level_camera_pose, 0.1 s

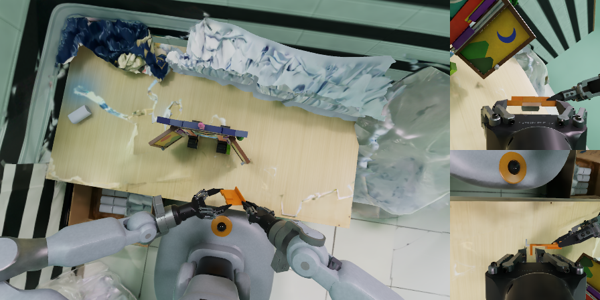R 64 814 -134, -43 86 29, -88 -47 8, 15. L -4 827 -116, 93 24 29, 36 -76 -54, 84. Camera 987, -1 100 6, 100 1 0
R516703216457586529412453508015 L499707221593524529536424446084

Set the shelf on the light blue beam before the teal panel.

R519698215457585530412453507016 L499707221593524529536424446043
